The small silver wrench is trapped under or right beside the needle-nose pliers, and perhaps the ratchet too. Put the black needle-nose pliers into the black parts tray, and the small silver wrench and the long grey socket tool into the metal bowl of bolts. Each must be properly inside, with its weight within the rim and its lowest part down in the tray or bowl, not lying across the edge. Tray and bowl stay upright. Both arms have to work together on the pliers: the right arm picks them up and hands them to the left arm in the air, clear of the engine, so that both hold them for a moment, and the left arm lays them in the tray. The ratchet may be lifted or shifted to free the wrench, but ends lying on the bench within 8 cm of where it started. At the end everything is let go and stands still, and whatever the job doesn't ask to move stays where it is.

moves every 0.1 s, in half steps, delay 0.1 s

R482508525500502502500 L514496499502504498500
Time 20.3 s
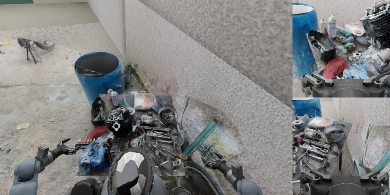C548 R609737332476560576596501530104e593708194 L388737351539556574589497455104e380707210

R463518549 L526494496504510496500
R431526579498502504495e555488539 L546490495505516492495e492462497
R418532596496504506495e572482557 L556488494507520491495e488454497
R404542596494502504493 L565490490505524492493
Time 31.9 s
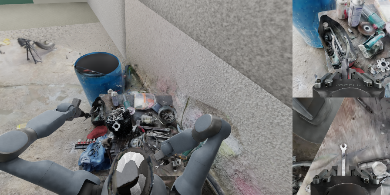C548 R540789334500600500454500589028e579634325 L394745412508587549598501482018e375634299

L507574608512466499490
L507572610512466499490
L506558588510474499490
L502544564508482499490
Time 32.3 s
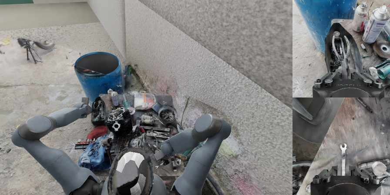C548 R540789334500600500455500589028e579634325 L397758433497582557600499505018e381640319

L498520534504490502490
L499506512
L498498504e492508499
Le492508497
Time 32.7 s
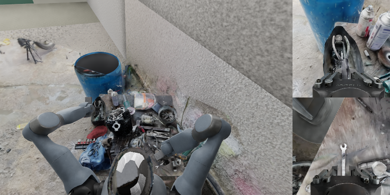C548 R540789334500600500455500589028e579634325 L397760437494581559600500509018e384644325

hold
L496502498
hold
hold
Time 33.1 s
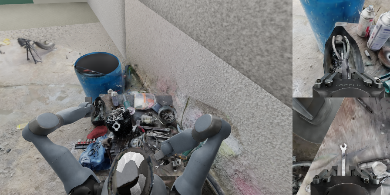C548 R540789334500600500455500589028e579635325 L397761437494581559600500510018e383646326

hold
R500514500 L500526504
R500528502 L498552506
R500534498 L496578506
R502532498 L497582512
R502524498 L497578512e500556532
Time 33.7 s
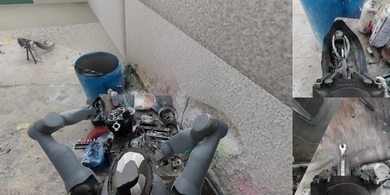C548 R539795334500600501455499589028e579639328 L396774439495581558600500510018e384652330

R502518498 L497572510e500556526
R502510500500498498473 L496554506
R502506498500498498473 L496542502
R500502498500500500483e506506500 L502520504
